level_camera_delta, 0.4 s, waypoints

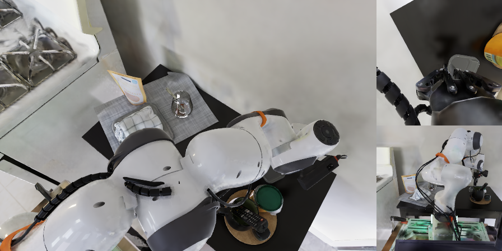R 347 877 284, 3 100 8, -85 7 -53, 14. Camera 912, 0 89 46, 100 1 0

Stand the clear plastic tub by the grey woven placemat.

R496474504501500500486
